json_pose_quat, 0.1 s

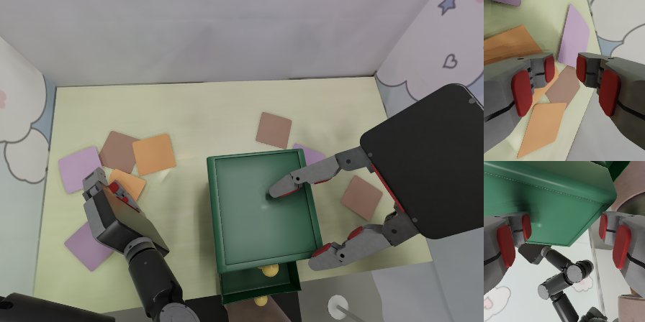R 274 -36 246, -26 61 -75, -94 -33 5, 106. L 426 359 32, 61 49 -62, 48 39 78, 38. Camera 285 102 629, 26 -14 -95, -11 -99 12
{"right": {"position": [0.274, -0.036, 0.246], "rotation": [0.184, -0.758, 0.547, 0.304], "gripper": 0.106}, "left": {"position": [0.426, 0.359, 0.032], "rotation": [0.188, 0.388, 0.813, 0.390], "gripper": 0.038}}

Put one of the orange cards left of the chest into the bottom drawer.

{"right": {"rotation": [0.184, -0.758, 0.546, 0.305]}, "left": {"position": [0.425, 0.359, 0.030], "rotation": [0.188, 0.388, 0.814, 0.389], "gripper": 0.039}}
